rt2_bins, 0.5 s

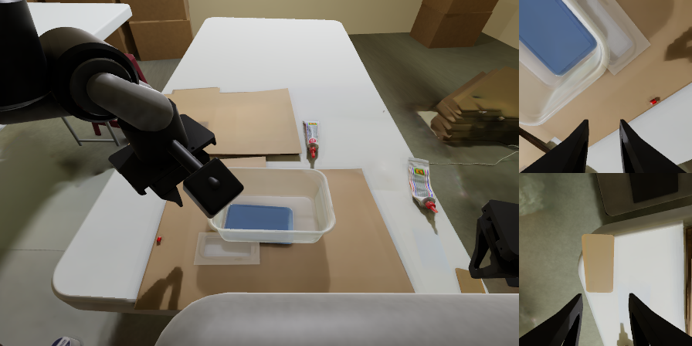R 188 -232 58, 0 0 -100, 24 97 0, 37. L 286 157 88, 6 -6 -100, -73 68 -9, 25. Base. Camera 63 56 365, 69 -1 -73, 0 -100 1

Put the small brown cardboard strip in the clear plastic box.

0 126 123 123 128 127 126 124 117 142 120 134 141 205 182 128 128 128
